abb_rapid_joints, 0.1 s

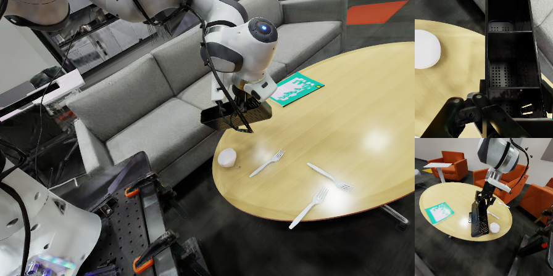R joints 47 57 -40 -103 87 113 -14, 573 231 194, -10 58 -81, 55 71 44, 62. Camera 321 -388 618, 13 79 -60, 85 -40 -33
MoveAbsJ [47.1,57.2,-40.4,-103.4,86.9,113.5,-13.6], vmax, fine, tool0;
g_MoveTo 61.9;

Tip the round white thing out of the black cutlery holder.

MoveAbsJ [41.0,69.3,-40.3,-82.6,77.0,103.4,8.4], vmax, fine, tool0;
g_MoveTo 22.2;
